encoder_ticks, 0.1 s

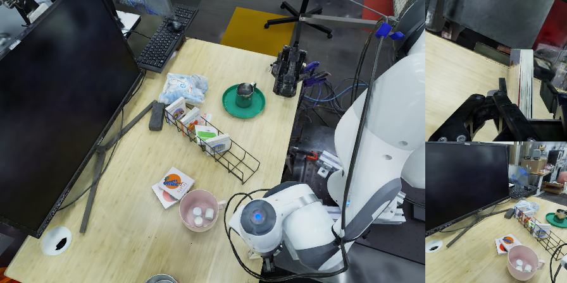R joints 38 2 12 -154 8 147 19, 221 288 91, -20 -7 -98, -38 93 1, 45. Camera 319 494 972, 17 -49 -85, -95 -32 0
2479,2075,2185,297,2144,3715,2261,45

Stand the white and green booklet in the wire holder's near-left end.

2480,2086,2185,301,2132,3719,2266,46
